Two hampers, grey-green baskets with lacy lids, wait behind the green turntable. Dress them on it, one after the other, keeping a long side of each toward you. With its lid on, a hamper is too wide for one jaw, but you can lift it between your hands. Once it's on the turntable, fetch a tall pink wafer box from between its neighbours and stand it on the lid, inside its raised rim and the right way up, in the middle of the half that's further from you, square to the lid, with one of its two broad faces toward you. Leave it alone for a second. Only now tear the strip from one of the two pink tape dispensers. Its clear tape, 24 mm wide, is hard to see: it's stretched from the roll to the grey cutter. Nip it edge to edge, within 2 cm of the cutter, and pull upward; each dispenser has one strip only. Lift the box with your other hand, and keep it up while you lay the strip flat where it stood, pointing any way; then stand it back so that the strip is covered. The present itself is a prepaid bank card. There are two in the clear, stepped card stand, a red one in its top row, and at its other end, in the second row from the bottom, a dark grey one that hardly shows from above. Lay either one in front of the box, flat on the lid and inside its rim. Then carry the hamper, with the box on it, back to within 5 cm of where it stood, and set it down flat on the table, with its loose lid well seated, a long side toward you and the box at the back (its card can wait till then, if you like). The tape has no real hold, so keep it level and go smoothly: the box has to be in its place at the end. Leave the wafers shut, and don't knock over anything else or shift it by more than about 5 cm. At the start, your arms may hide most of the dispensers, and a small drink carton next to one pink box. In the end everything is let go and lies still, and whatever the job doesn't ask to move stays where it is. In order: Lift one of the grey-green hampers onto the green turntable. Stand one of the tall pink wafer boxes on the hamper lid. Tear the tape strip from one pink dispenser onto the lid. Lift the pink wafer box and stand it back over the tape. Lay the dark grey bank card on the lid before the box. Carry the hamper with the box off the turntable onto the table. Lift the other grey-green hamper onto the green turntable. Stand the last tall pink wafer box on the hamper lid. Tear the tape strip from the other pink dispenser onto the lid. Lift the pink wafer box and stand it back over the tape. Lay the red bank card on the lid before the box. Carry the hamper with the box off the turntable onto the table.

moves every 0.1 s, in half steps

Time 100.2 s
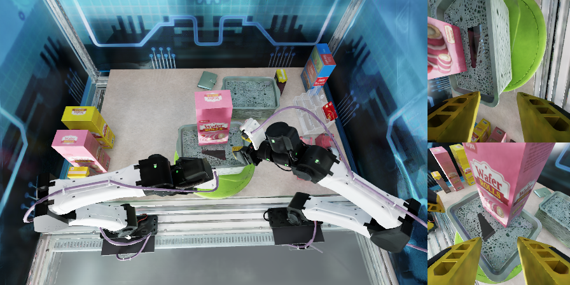C561 R524670346435554554565503576048 L488684325522583551500552415051

R557516539436564550500 L518526519511482490500
R549518537437562553500 L505524513509488495500
R542516539438560555500 L504510511508490497500
R533522539441558557500 L506494511509492495500
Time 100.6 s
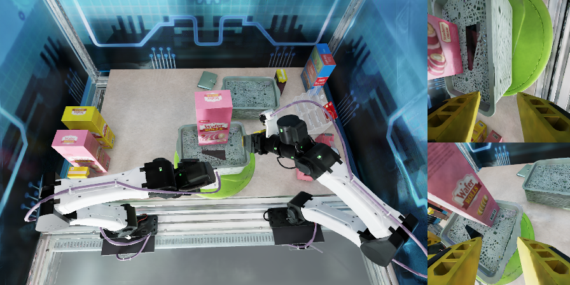C561 R534673354442556559581539543048 L489688326521582553504553415051

R524528539445556559500 L504494511508494497500
R510544531453546551500 L500496509507494499500
R502554525462538544500 L499496508506494501500
R495552515477524531500 L498498505504494500500
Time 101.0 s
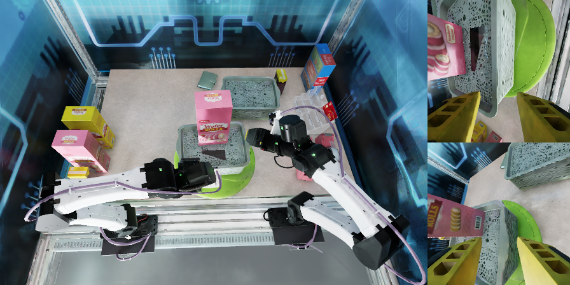C561 R537682358444558559578561514048 L489687326522581554506555416051

R495544511488516521500 L498500504
R494516508498508514500
R496494509503506512500
R496484509505504509500
